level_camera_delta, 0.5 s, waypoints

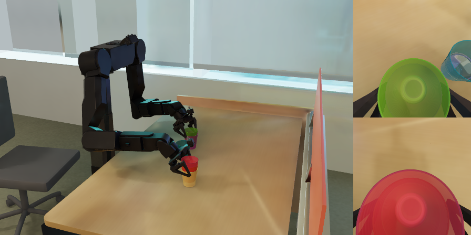R 58 758 1423, 70 71 -13, -19 0 -98, 96. L 73 749 1795, 48 69 -53, -75 1 -66, 73. Camera 836, 0 34 94, 100 0 0

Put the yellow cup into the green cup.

R500500500500500500502 L496508499501500503489
